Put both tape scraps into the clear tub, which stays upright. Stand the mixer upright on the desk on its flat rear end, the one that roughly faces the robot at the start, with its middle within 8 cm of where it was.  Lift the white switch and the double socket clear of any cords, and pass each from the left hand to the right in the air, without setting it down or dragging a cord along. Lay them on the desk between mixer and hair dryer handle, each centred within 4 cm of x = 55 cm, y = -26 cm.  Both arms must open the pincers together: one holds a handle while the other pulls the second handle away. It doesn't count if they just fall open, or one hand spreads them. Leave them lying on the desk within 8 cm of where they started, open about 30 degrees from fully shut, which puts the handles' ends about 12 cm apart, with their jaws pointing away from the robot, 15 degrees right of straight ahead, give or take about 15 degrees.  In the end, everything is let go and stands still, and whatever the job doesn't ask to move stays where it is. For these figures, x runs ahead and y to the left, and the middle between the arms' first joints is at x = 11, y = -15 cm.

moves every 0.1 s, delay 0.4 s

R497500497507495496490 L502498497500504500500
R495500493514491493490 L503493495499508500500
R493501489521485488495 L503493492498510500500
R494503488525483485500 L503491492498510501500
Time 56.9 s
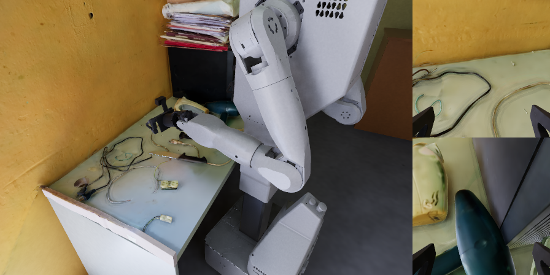C535 R541646579439560552563497578089e656630482 L446647493427535558562500579089e573636398

R492503486529481483500e540485559 L506490492499513501500
R489501484532478483500e536484566 L507489491498515500500
R489501484534477482500e532483573 L506489488497516501500
R488501484536476481500e526482579 L506488489498517501500
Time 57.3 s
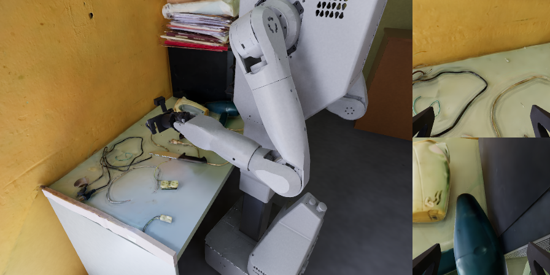C535 R537646576438555556550472582079e664628491 L447646491434536566571500571089e569635390

R486500483538474480500e519482583 L507488489498517500500
R485499483540473479500e512483586 L507489489497516501500
R484500483541473478500e505483586 L507488490498517501500
R482501483542472478500e497484585 L508488490498517501500
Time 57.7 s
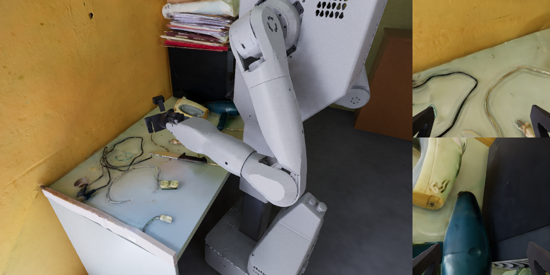C535 R534647570435549558525441577079e673623509 L449642487451538578585500553089e561631378

R480500487542473478500e490486581 L507489489498516501500
R478499490542474479500e484489574 L507490489498517500500
R475498494540475481500e479493562 L508491490498517500500
R473498497538477482500e477497549 L505491489497516501500
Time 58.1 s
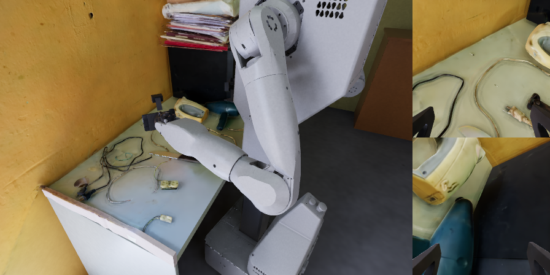C535 R529647564429541557492415552079e676620530 L452637483470540587595501532089e550625365

R469500499533478482500e473503538 L507490489497517501500
R466501500529480482500e470507531 L507490489498517500500
R464501503510488480500 L506491489498516500500e475486489
R473498504499496486500 L503495494498509500500e487495496
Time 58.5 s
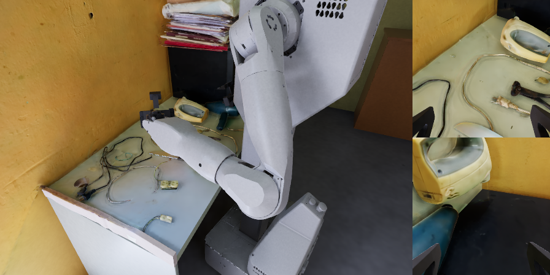C535 R522648560422534552462408503079e670618549 L455633479491542590600502509089e539618356

R472494504490500486500 L503494494499509501500
R478495499490500489500 L503495497500507501500
R474497500490501488500 L502493495499509501500
R474497502491501489500 L501495497499506500500
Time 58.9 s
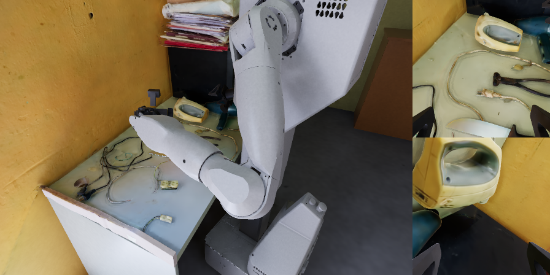C535 R512652560423546545441423478079e659621559 L457630474510544589599501489089e530612351

R469499504489501487500 L503493495499509500500
R470496505490501489500 L502495497500507501500e492500501
R467499507490501487500 L502494496499508501500e490500502
R467498506491501488500 L500495499500505501500
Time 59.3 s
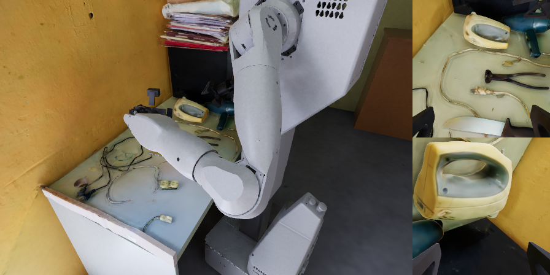C535 R505653560436567538426434490079e645628561 L459628472520545587598500478089e526610349

R453501509486501482500 L501494497500506501500
R441501511481502477500 L502493495499509500500
R430503514478502471500e377492508 L503491493499511500500
R433508514480502473500e387484509 L501492495499509501500
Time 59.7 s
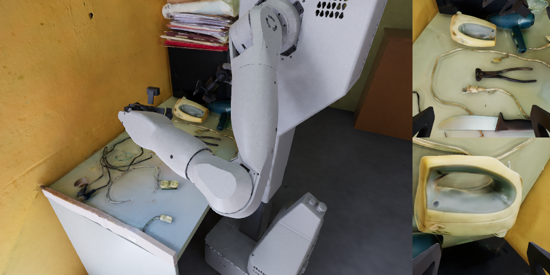C535 R494654562451582528414449500079e625633562 L460627470528546584595500468089e522608348

R437514511481501475500e397479510 L501494497500506501500
R450519508486501481500e423480510 L501496498500505501500
R464523504490500488500e449483509 L502496498500506500500
R478515503495500494500e472489506 L501497499500504500500
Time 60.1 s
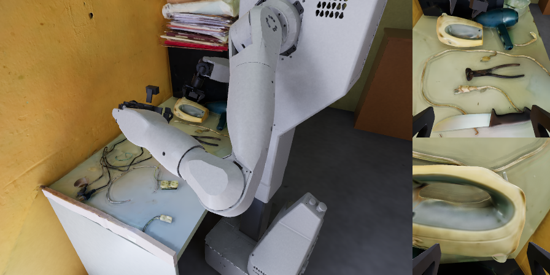C535 R480657566471595514405470509079e600633564 L461624468538547580590499457089e517605348

R492504503 L499497501
L500498502
R503501499
R503501499
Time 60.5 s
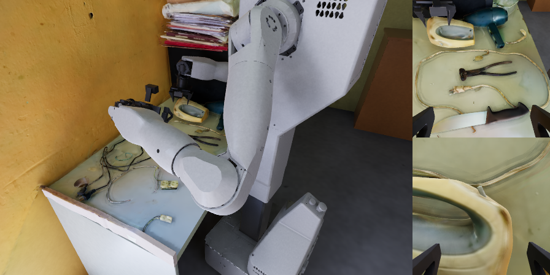C535 R467664568487599502402487513079e582629566 L462623466543547577587499451089e514604347

R502501500
hold
hold
hold
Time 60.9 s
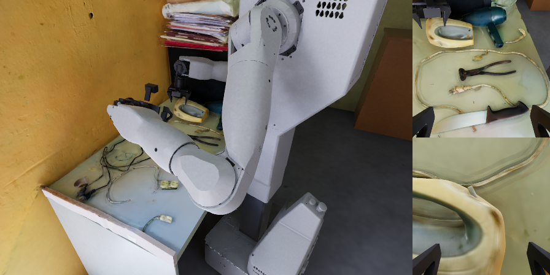C535 R467663568487599502402487513079e580628567 L462623467543547577587499451089e513603347

hold
R498513502500502500500
R496527503500504500500
R496536503500503499500
R498538498e500500500
R497527496e499497504
R498517500
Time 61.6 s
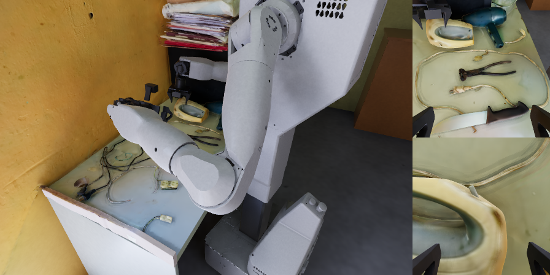C535 R466667570486599503402486514079e580629566 L462623467543547577587499451089e513603347

R496507507
R495506505
R498505501500501501460
R499502501500500501460e500498504
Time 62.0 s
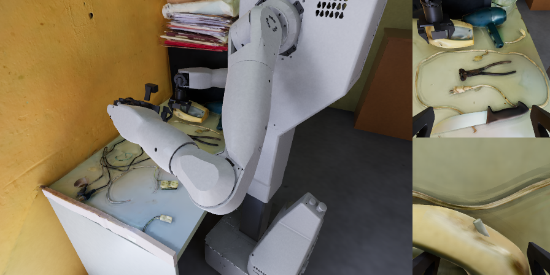C535 R467680567489599502402489514079e581630565 L462623467543547577587499451089e513603347

R499501500499500500464e500497504
R499500499499500500468
R498499499499501500468
R499500499500501500468
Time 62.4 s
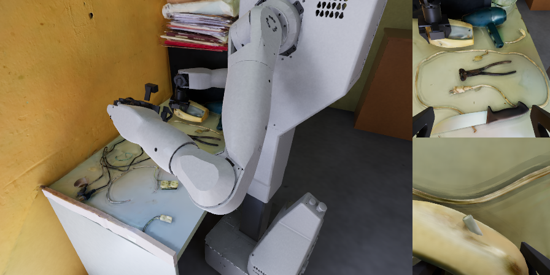C535 R466681569488599503402487515063e580629566 L462623467543547577587499451089e513603347

hold
hold
hold
hold
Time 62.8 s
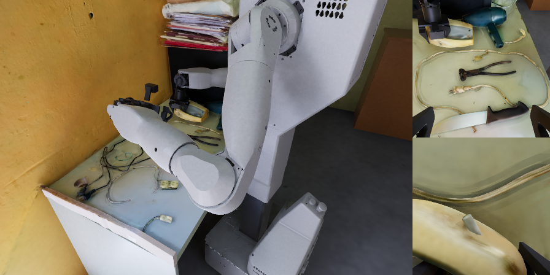C535 R466681570487599503402487516063e580629566 L462623467543547577587499451089e513603347

R501482500
R500464500
R501448500505501509490
R494434506512502521490e526492522
R495434510517503527490e536494522
R504444511518504526490
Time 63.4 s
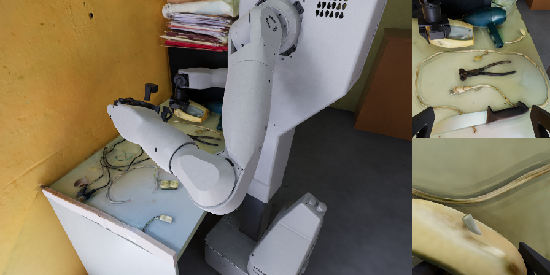C535 R468680567491600501402491516063e582628568 L462623467543547577587499451089e513603347

R505454509518505526490
R505460503517504527490
R504464502517504527490
R502464503518503528490
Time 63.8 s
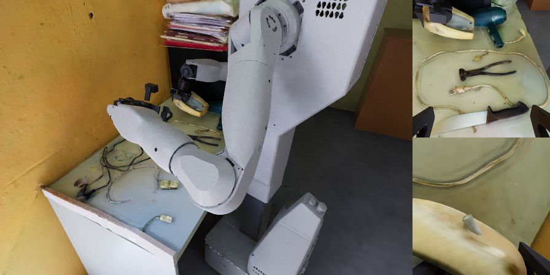C535 R467659569462590520410459516063e593628572 L462623467543547577587499451089e513603347

R502469505519504528490
R502472505519504529490
R502478505519504529490e530519463
R503481503519504529490e526522452
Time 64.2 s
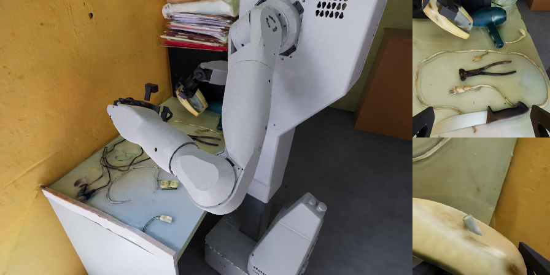C535 R470650570438567541430429510063e607630570 L462623467543547577587499451089e513603347

R502486502519505529473e520524445
R502485500520505530473e515522442
R502488499515503523473e507518449
R500489498511502516490
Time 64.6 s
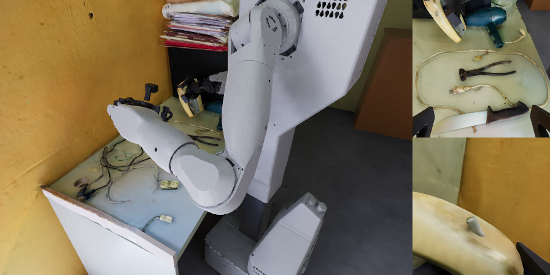C535 R471647572425535555456410496058e618635560 L462623467543547577587499451089e513603347

R498487498508501510490
R496484501506500507490e496507474
R496488503505500505490e497508470
R498495500504500505490
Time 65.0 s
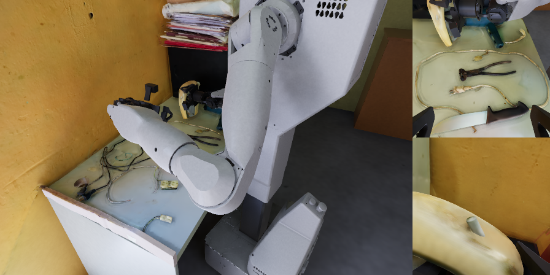C535 R473651572422506563479404483058e623641543 L462623467543547577587499451089e513603347

R496498494503499504490
R496502498502499503490e496504480
R497501500e497504482
R498498498
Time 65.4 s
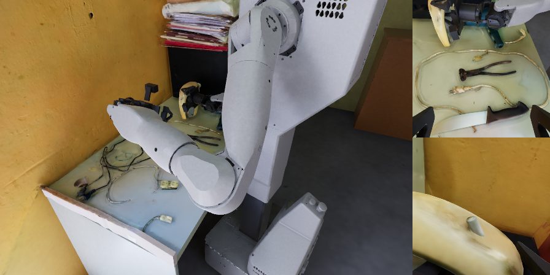C535 R473651573423500564483404479058e622644534 L462623467543547577587499451089e513603347

R499499496
R500498499
R500498499
R499497499
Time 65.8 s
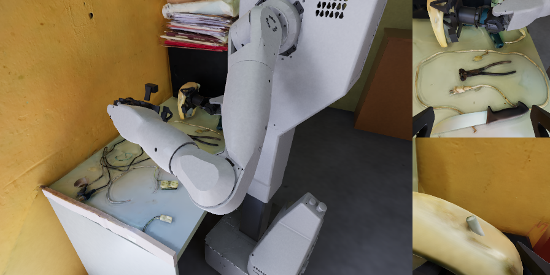C535 R471652573423496564486404477058e621645529 L462623467543547577587499451089e513603347

R499497499
R499498499
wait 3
R499502498500500500528
R498506497500500500528
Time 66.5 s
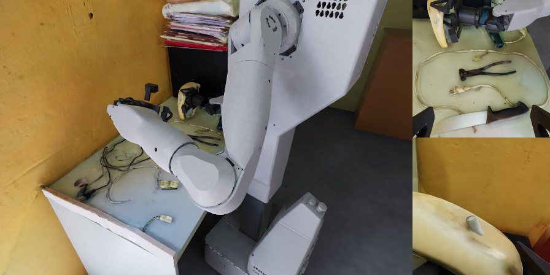C535 R471652573423496563486404477058e621645529 L462623467543547577587499451089e513603347

R498506497500500500524
R500506501499501499505e498502490
R501505504e499501492
R501504503
R514505495
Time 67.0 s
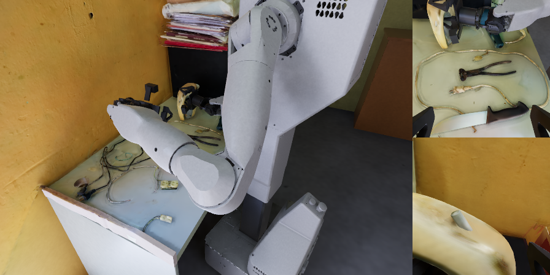C535 R470651570421495562488404476084e621645528 L462623467543547577587499451089e513603347

R527505488
R537507479
R541511475e540494469
R531512478501489488460e543489496
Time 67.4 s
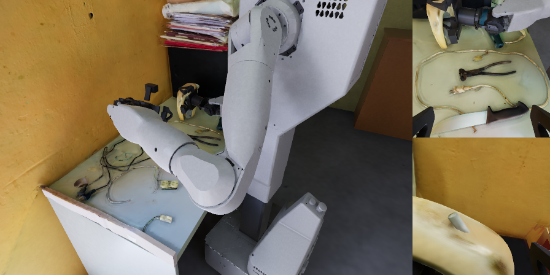C535 R471651571422495563488403477084e623645525 L462623467543547577587499451089e513603347

R520512482500482481460
R511506489502483483467e529487536
R509501501505482482488e522485547
R505504497503479479500
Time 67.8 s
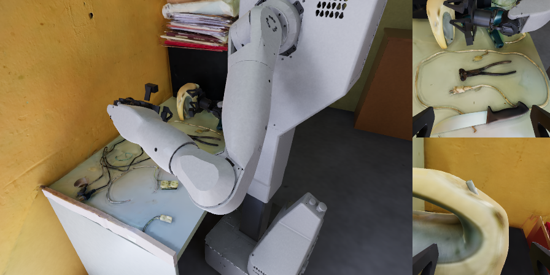C535 R484654563420500560484404478071e634643524 L462623467543547577587499451089e513603347

R504501496502484485500
R504501498503483484500
R503508494503478478500
R503507491503474475500
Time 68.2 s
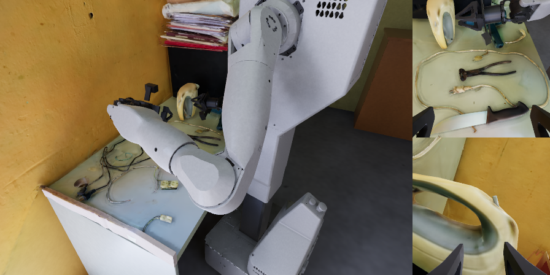C535 R487658556409523535465411469037e644638535 L462623467543547577587499451089e513603347

R502501501504475476500
R502501498504475476500
R503502493504474476500
R502502492504477478500
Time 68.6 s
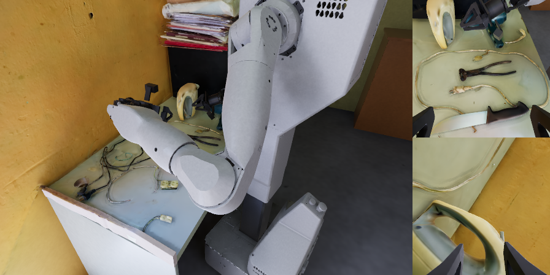C535 R489662551413549508453424456037e644632552 L462623467543547577587499451089e513603347

R500500498503485486500
R500501499504484486500
R507505491514481485500
R511509484524478486500e467489525
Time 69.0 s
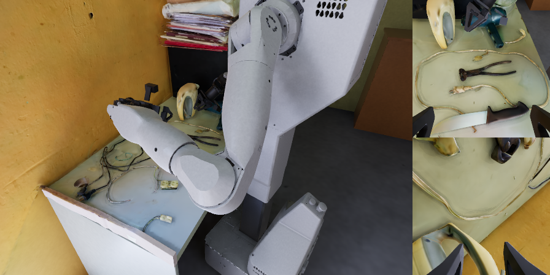C535 R493664547437576483449443436037e635628567 L462623467543547577587499451089e513603347

R508502480526478491500e467488525
R512501481529476490500e466488523
R509507489526481492500
R501511491518486495500
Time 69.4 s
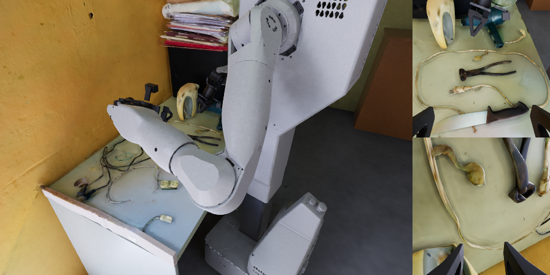C535 R497668542459590484457465417037e625626575 L462623467543547577587499451089e513603347

R493515496509494498500e478492512
R493522499502498499500e481487517
R491513508e488488515
R490500521504502502500
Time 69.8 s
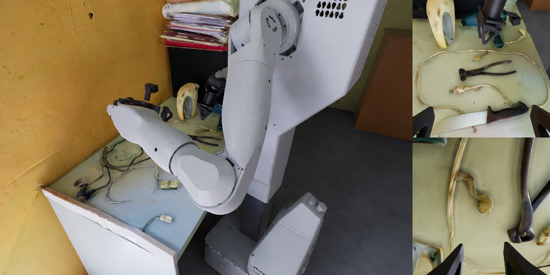C535 R500670536470595504479498402037e615623580 L462623467543547577587499451089e513603347

R495497512503502501500
R499500502
R501502499
hold
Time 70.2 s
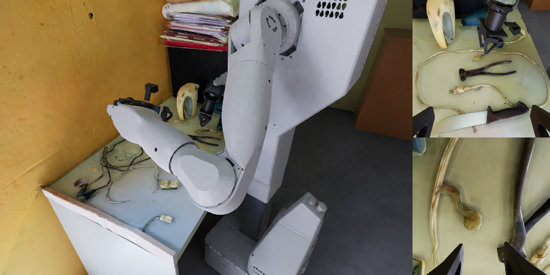C535 R498676535471596505482500402037e610621583 L462623467543547577587499451089e513603347

hold
hold
hold
hold
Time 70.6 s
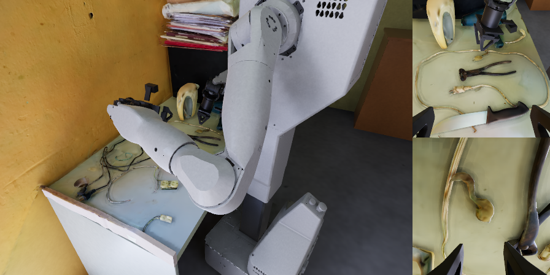C535 R499676536471596505481500402037e610620583 L462623467543547577587499451089e513603347

R498516499
R497532497
R497535498e489497503
R497528498e487494507
R492514503
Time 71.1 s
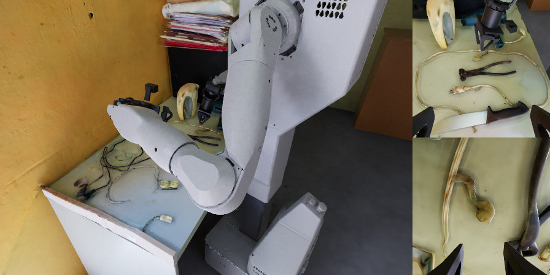C535 R498676536470595506481501402037e609621583 L462623467543547577587499451089e513603347

R485504512502501503500
R493504505501500501463e492495505
R499503499500500500463e494495505
R500500499500499500477
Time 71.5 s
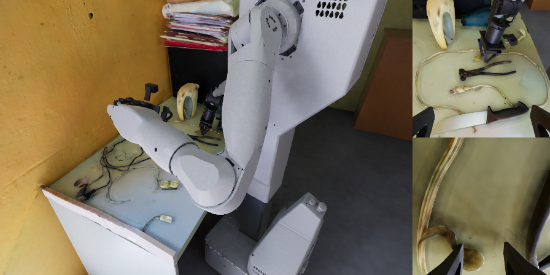C535 R498689534472596505481499402037e607621583 L462623467543547577587499451089e513603347

R499500500499500500481
R500500501500500500482
R500500501500500499482
hold
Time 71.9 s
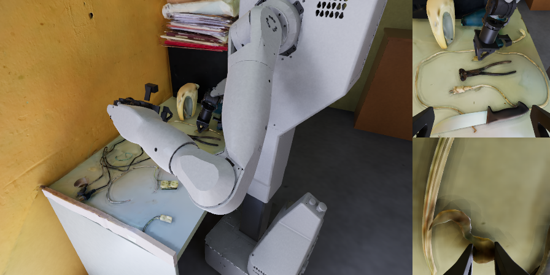C535 R496690535471595506481501402019e605619585 L462623467543547577587499451089e513603347

hold
hold
hold
R500484500
